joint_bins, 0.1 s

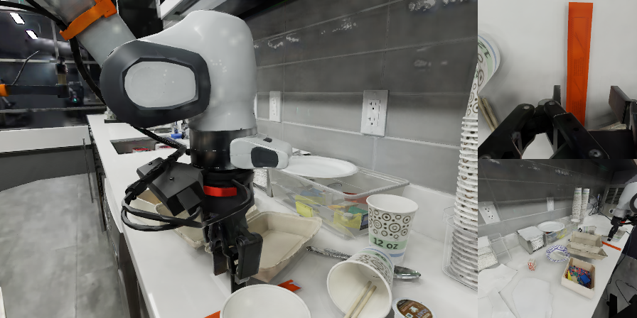R joints -5 -8 -25 -153 -8 147 -12, 362 -202 63, -1 0 -100, 21 98 -1, 54. Camera 130 -491 330, 64 73 -23, 75 -67 -2

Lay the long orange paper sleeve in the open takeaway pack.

128 130 128 128 130 130 127 157
